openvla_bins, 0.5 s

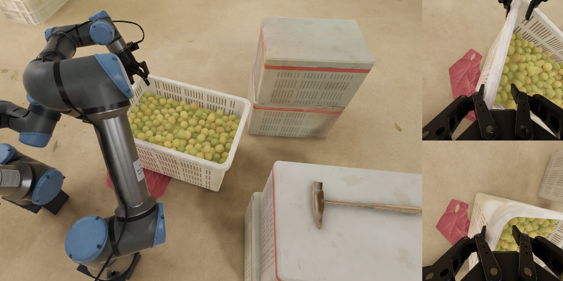R -311 -247 1141, 39 72 57, 92 -23 -33, 57. L -387 -79 1013, 36 19 91, 92 -22 -32, 57. Camera 1073, 0 -57 -82

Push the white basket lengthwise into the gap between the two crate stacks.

125 130 132 128 128 128 164 126 128 130 128 126 128 164
